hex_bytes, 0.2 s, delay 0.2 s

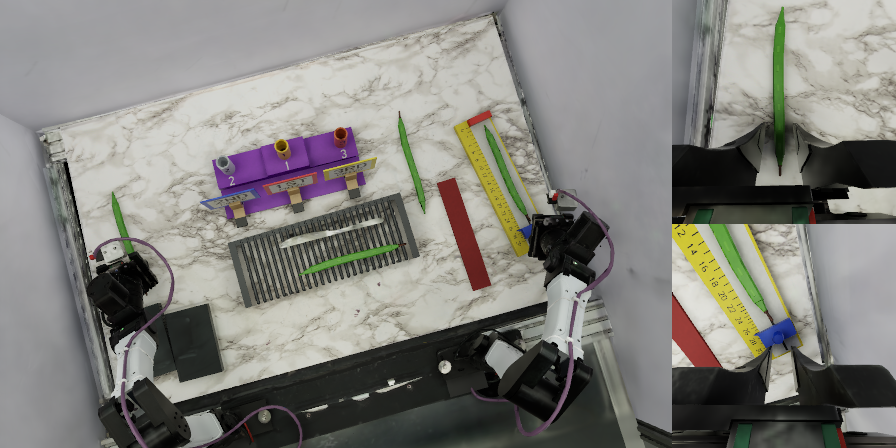R 468 1294 115, 6 85 52, 100 -6 -2, 32. L -472 1323 52, -30 64 71, 92 0 39, 43. Camera 1342, 0 99 11, 100 0 0

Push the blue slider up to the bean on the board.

83C7F0823800800800A4B80080080080080080082D
